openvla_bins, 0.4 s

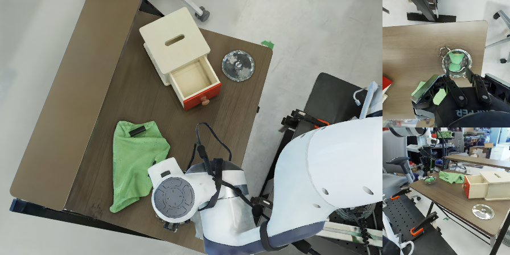R -27 189 994, 1 21 98, -33 92 -19, 48. Camera 1102, 0 -21 -98

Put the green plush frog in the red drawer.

128 133 143 128 128 128 136
